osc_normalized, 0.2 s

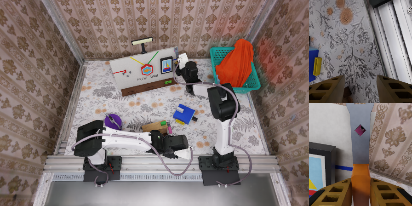R 569 -124 160, 94 26 -21, 30 -94 19, 18. L 64 -89 92, 21 -44 -87, -90 26 -35, 38. Camera -165 4 949, 49 2 -87, 0 -100 -3

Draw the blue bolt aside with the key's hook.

[0.000, 0.000, 0.000, 0.000, 0.000, 0.000, 0.91, 0.000, 0.000, 0.000, 0.000, 0.000, 0.000, 0.17]
